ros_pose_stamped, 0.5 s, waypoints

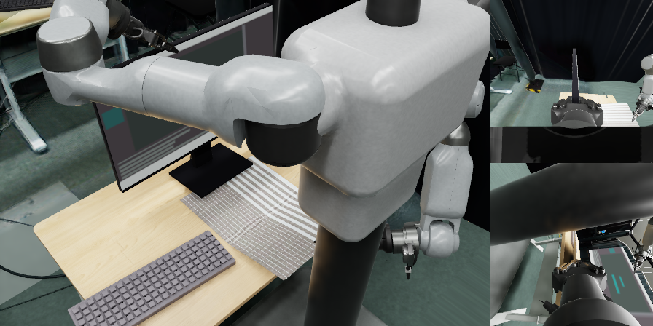R 123 -86 51, 74 66 -17, 23 0 97, 2. L 624 -32 443, -4 -74 -67, -100 -2 8, 22. Camera -330 579 1044, 55 -50 -67, -68 -74 -1
right_pose: {position: {x: 0.1234, y: -0.0864, z: 0.0510}, orientation: {x: 0.364, y: 0.674, z: 0.605, w: 0.219}}
right_gripper: {position: 0.0023}
left_pose: {position: {x: 0.6240, y: -0.0320, z: 0.4429}, orientation: {x: 0.663, y: -0.627, z: 0.266, w: 0.309}}
left_gripper: {position: 0.0220}

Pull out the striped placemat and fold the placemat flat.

right_pose: {position: {x: 0.1164, y: -0.0964, z: 0.0673}, orientation: {x: 0.370, y: 0.685, z: 0.599, w: 0.189}}
right_gripper: {position: 0.0000}
left_pose: {position: {x: 0.6291, y: -0.0312, z: 0.4451}, orientation: {x: 0.664, y: -0.627, z: 0.273, w: 0.304}}
left_gripper: {position: 0.0000}
